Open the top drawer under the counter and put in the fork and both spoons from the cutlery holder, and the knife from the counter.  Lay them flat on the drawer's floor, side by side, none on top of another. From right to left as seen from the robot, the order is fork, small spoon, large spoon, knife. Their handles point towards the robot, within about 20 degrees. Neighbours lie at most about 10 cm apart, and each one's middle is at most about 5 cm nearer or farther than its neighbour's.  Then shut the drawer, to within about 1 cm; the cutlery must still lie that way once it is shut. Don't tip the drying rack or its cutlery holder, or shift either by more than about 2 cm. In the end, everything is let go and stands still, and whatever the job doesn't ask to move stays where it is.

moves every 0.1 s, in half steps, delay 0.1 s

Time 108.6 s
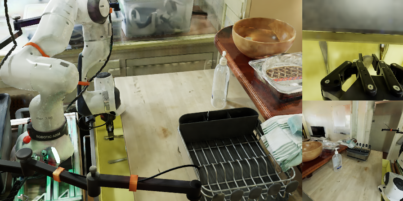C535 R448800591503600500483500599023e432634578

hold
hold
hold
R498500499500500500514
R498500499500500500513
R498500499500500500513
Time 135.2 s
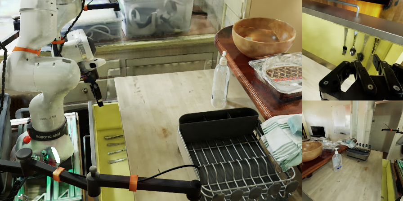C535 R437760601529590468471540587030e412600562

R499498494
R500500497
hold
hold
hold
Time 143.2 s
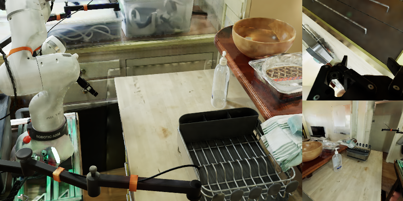C535 R434751606575552459498564577086e386614570

R498506506
R498506506
R498504506
R499502504
hold
hold
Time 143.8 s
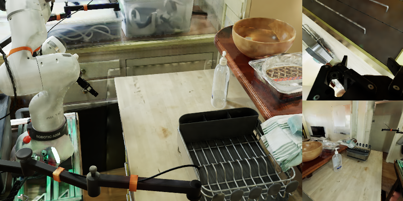C535 R434751607575552459498564577086e386615570

hold
hold
hold
hold
hold
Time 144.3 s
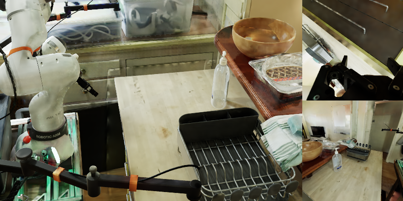C535 R434752607575552459498564577086e386615570

hold
hold
hold
hold
hold
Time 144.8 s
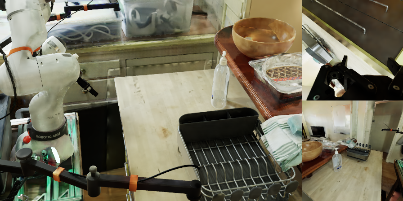C535 R434752607575552459498563577086e386615570

hold
hold
hold
hold
hold
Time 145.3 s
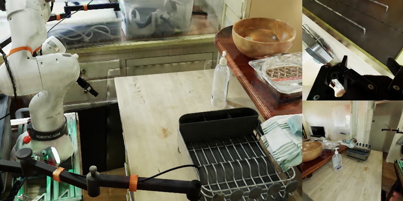C535 R434752607575552459498563577086e386615570

done
